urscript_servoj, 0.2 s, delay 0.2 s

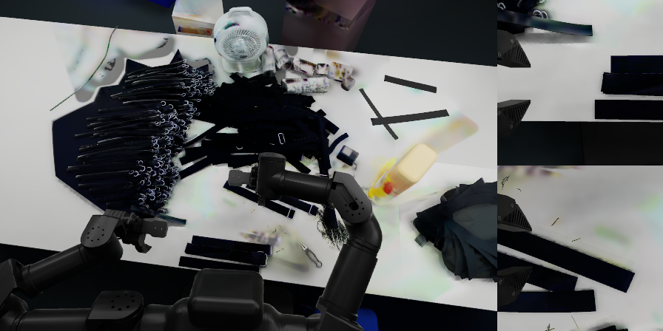R joints -105 -26 114 -99 -62 62 35, 457 -89 77, -1 1 -100, 100 -3 -1, 47. L joints -47 96 -57 -151 5 52 -72, 256 315 111, 0 -1 -100, -100 9 0, 42. Camera 79 -48 1267, 39 1 -92, 5 -100 1
servoj([-1.8310, -0.4452, 1.9947, -1.7272, -1.0886, 1.0840, 0.6185]) # right
rq_move(143) # right
servoj([-0.8217, 1.6829, -0.9976, -2.6354, 0.0844, 0.9030, -1.2618]) # left
rq_move(155) # left

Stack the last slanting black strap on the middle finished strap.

servoj([-1.8540, -0.4427, 2.0817, -1.5880, -0.9581, 0.9490, 0.7729]) # right
rq_move(156) # left
